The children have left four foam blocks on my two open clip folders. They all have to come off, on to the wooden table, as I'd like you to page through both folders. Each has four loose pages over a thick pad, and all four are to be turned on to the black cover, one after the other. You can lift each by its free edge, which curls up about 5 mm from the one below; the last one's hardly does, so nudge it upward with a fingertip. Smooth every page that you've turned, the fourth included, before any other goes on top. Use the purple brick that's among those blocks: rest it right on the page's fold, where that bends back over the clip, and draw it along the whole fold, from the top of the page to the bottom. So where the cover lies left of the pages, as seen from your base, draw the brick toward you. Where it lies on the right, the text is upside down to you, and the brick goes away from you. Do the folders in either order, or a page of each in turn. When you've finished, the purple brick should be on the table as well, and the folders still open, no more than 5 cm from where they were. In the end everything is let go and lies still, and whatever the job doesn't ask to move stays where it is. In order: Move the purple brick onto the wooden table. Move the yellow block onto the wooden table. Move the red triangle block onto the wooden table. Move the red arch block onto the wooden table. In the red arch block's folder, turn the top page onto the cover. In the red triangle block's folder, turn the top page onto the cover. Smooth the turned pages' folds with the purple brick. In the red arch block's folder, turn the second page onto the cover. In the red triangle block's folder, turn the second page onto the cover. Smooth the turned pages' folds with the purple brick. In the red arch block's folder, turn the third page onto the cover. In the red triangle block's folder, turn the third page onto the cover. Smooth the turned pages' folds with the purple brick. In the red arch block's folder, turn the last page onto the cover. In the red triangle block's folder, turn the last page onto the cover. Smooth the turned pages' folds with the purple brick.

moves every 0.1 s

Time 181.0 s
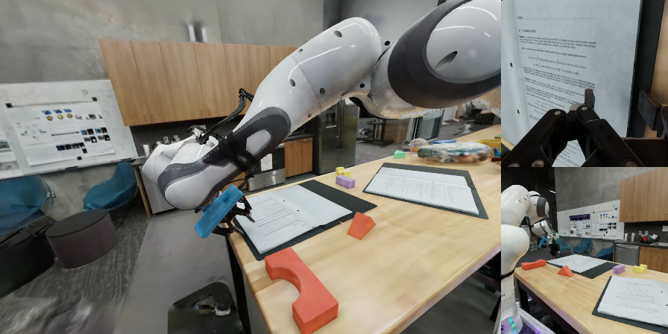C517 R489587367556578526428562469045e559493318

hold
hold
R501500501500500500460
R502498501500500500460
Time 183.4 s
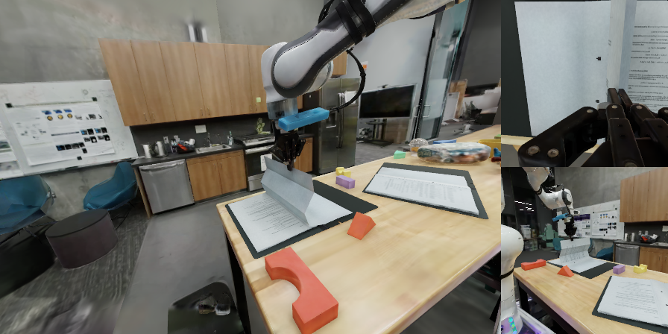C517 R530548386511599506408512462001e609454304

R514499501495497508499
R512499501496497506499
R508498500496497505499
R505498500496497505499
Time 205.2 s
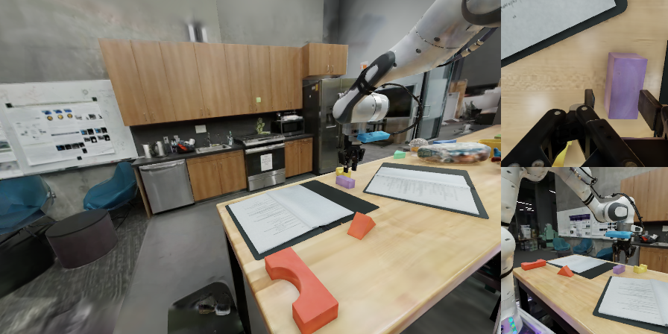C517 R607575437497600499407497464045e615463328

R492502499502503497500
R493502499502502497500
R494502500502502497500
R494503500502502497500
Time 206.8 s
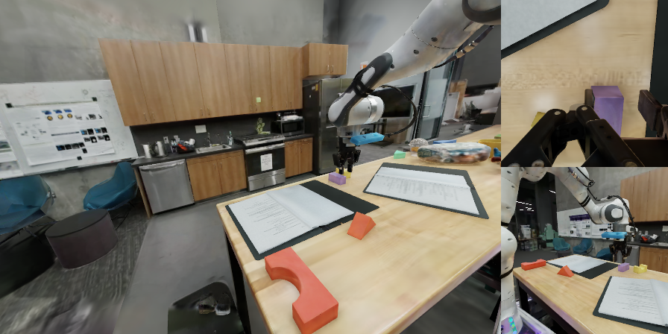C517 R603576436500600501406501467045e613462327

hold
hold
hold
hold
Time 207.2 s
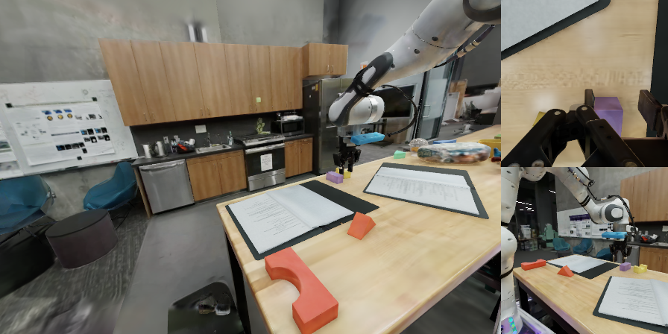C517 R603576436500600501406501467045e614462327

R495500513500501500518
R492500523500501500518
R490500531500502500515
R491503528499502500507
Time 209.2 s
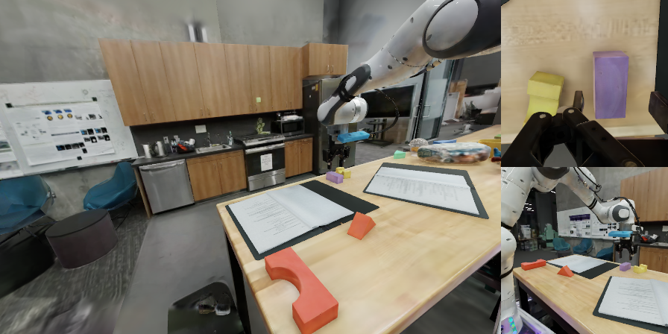C517 R598576451500600501404501471063e609471338

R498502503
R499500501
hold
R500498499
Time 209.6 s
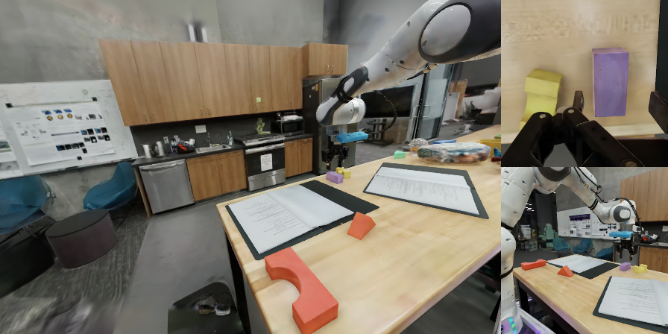C517 R598576452500600500404500471063e609472340

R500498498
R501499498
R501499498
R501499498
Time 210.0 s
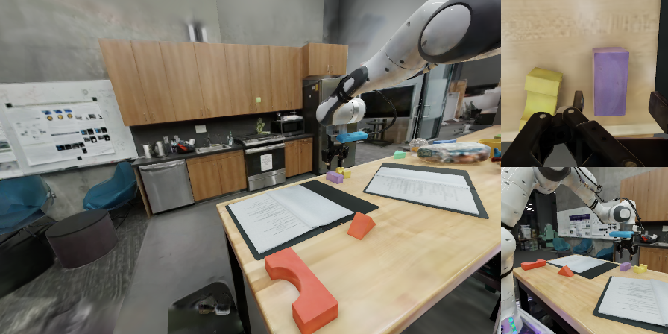C517 R598576452500600500405500470063e609472340

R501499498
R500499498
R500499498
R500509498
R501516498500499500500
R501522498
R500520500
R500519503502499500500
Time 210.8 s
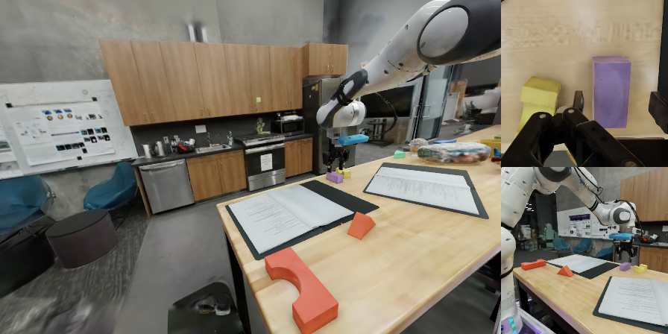C517 R598580450500600498405499469063e609472340

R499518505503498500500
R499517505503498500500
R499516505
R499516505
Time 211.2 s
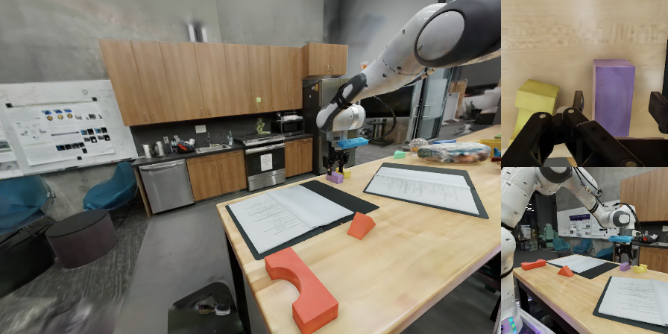C517 R598583450500600498406500467063e608473341

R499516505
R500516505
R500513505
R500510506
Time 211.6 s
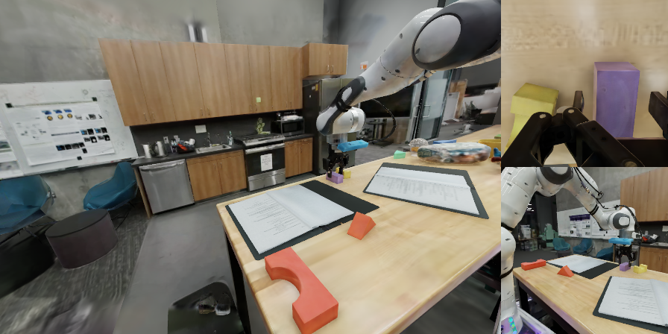C517 R598586450500600498406500467063e608474342

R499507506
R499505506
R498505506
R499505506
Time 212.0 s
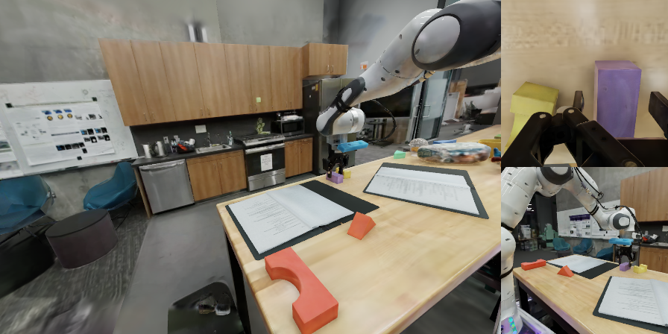C517 R598587451500600499406500467063e608474342

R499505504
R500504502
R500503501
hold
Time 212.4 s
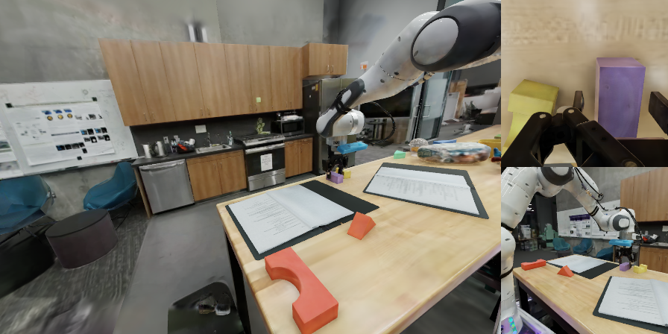C517 R598588452500600501406500467063e608475342

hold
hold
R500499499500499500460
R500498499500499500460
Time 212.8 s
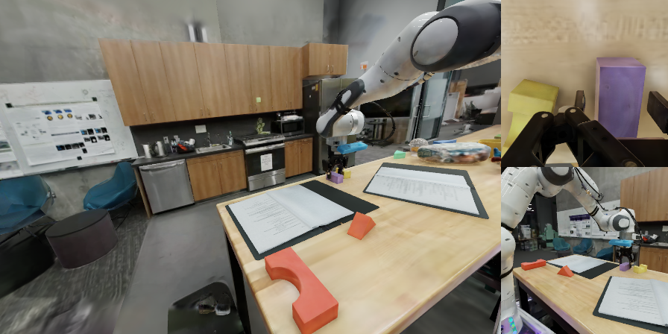C517 R598588452500600501406500467056e608475343

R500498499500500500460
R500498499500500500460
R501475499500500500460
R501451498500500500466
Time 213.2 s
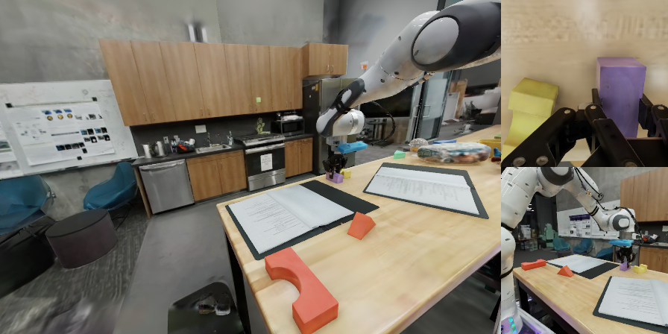C517 R598586452500600501406500467032e608474342

R513446492499498500468
R526448484499497499469
R537459478498496498469
R544477472497495498490
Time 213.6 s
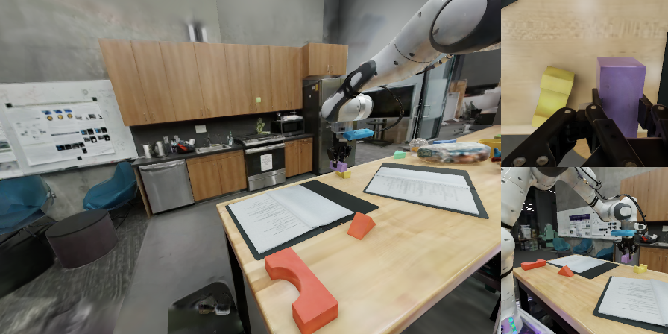C517 R603572451498600503407500464032e612469336

R546490467497495498490
R547497465497494498490
R535499471498495498490
R535497473499495498490
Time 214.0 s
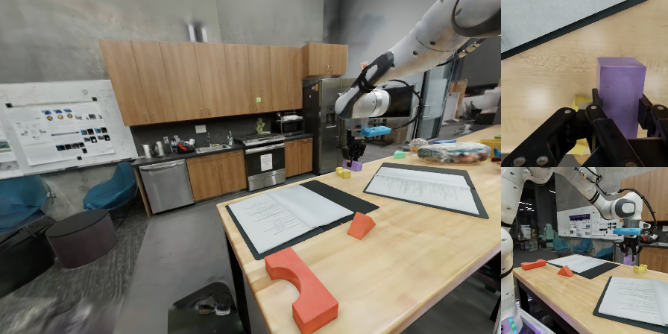C517 R616571444498600500408498460032e617464331

R536497474500495498490
R541496473500494498490
R534496478500496498490
R535496477501496498490
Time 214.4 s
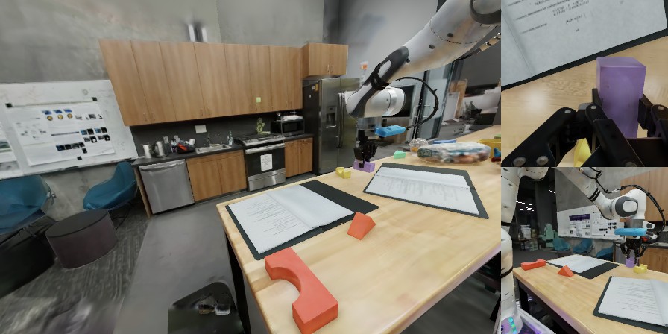C517 R626571438498600500410498456032e620462327

R537496476501495498490
R541497474501494498490
R534496478500495498490
R535496478500495499490
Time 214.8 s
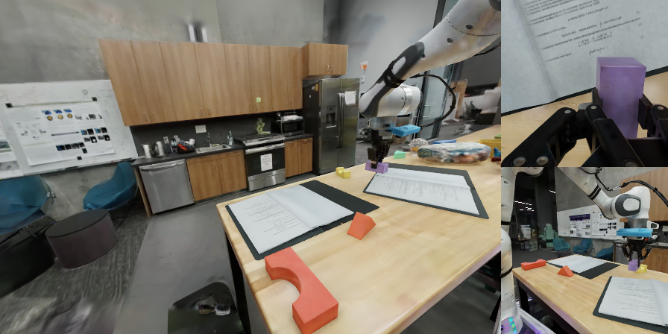C517 R636572432499600500412499452032e623460323

R536496477500495499490
R541496475501494498490
R534496479501496498490
R535496478501496498490
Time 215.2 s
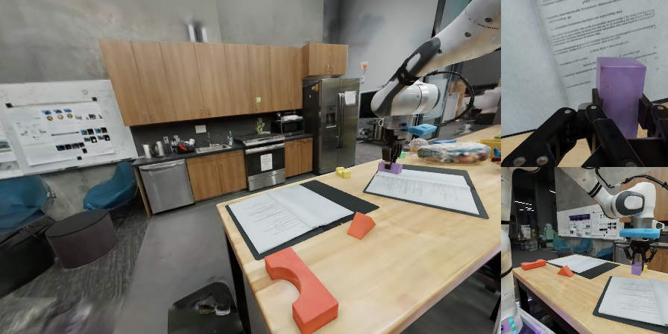C517 R647572427499600500414499448032e626458320

R536496477501495498490
R541496475500494498490
R533496480500495499490
R534496479500495499490
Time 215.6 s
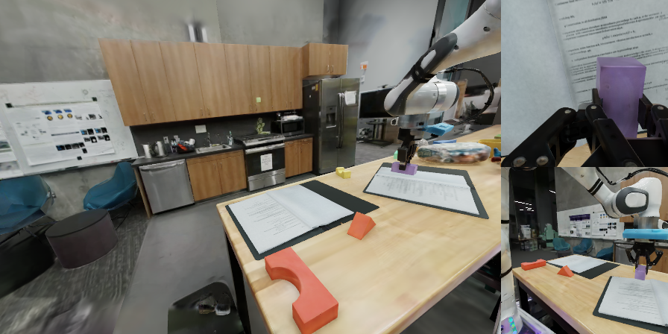C517 R657571421499600500417499444032e628457316

R536496478501495499490
R541496476501495498490
R533496480501496498490
R534496479500495498490
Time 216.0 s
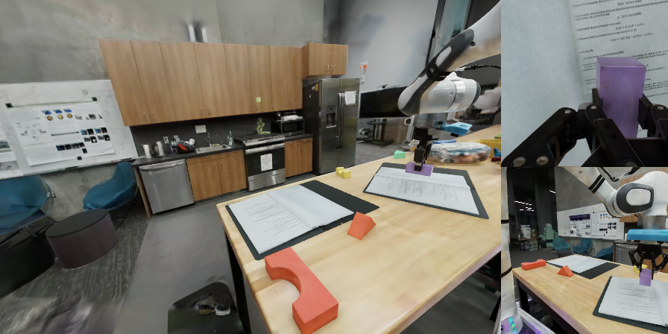C517 R668572415499600500419499441032e631456314

R535496479500495499490
R541496477500494499490
R534496481500496499490
R535496480500496499490
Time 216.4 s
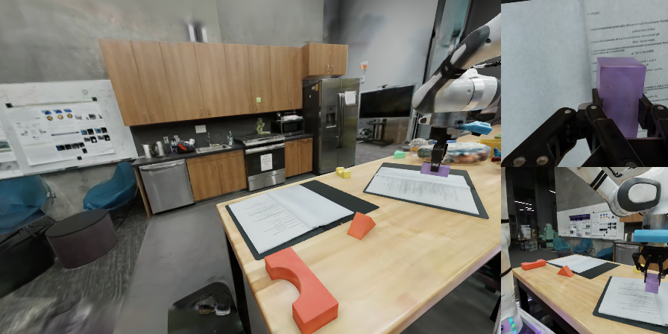C517 R678572410499600500422499437032e633456312

R535496479500495499490
R539496476500494499490
R531496481500496499490
R533498480500496499490
